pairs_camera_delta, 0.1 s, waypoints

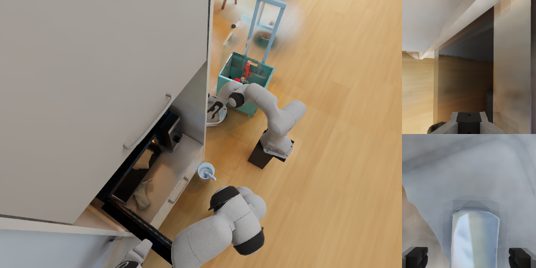R 21 -196 2018, -4 38 93, -93 -35 10, 76. L -234 501 938, 29 -7 95, 45 -87 -20, 0. Camera 1789, 0 -43 -90

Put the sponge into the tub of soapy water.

R: position x=+0 y=+3 z=+19 rotation rx=+0.2 ry=-1.2 rz=+0.9 grip=+2 | L: position x=+0 y=+0 z=+0 rotation rx=-0.1 ry=+0.0 rz=-0.2
